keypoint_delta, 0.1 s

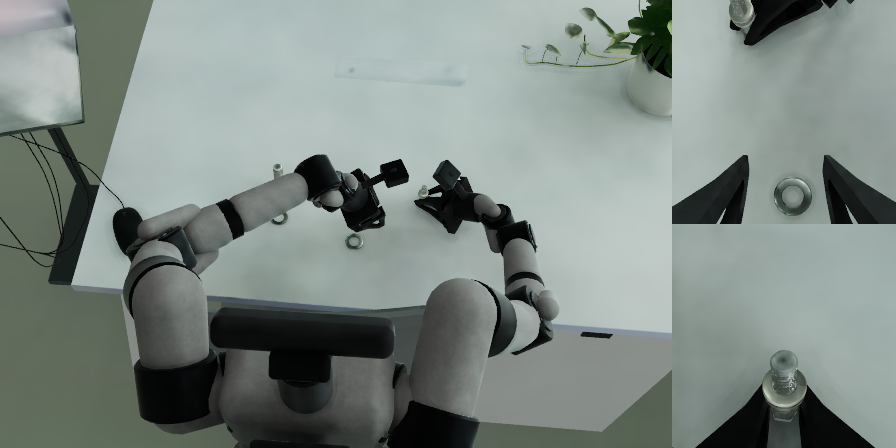R 177 1285 824, -77 46 44, 50 0 87, 17. L 74 1221 752, 46 87 15, 32 0 -95, 47. Camera 1297, 0 86 51, 100 0 0

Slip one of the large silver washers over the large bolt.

R500500500509500515491500485 L474510487487505487490506497
